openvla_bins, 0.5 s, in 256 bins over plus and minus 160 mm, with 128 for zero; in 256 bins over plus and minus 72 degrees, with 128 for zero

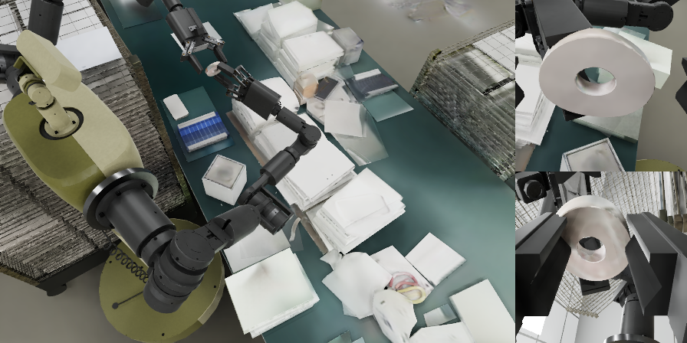R -113 -307 1029, -82 -57 4, -33 52 79, 30. L -135 -316 1020, 53 85 -5, -74 44 -51, 77. Camera 1235, 0 -52 -85

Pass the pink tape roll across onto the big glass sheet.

128 128 128 128 128 128 81 128 128 128 128 128 128 121
